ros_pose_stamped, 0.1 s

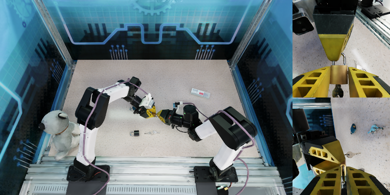R 281 -39 94, 41 87 -27, -14 -23 -96, 3. L 288 -6 93, -37 -78 -51, -91 41 3, 23. Camera -166 19 938, 55 1 -83, 1 -100 -1
right_pose: {position: {x: 0.2806, y: -0.0389, z: 0.0943}, orientation: {x: -0.775, y: 0.184, z: -0.123, w: 0.591}}
right_gripper: {position: 0.0034}
left_pose: {position: {x: 0.2877, y: -0.0055, z: 0.0930}, orientation: {x: 0.475, y: -0.726, z: 0.259, w: 0.424}}
left_gripper: {position: 0.0234}

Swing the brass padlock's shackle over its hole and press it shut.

right_pose: {position: {x: 0.2817, y: -0.0272, z: 0.0982}, orientation: {x: -0.770, y: 0.190, z: -0.109, w: 0.600}}
right_gripper: {position: 0.0000}
left_pose: {position: {x: 0.2723, y: -0.0231, z: 0.1159}, orientation: {x: 0.442, y: -0.718, z: 0.278, w: 0.460}}
left_gripper: {position: 0.0000}
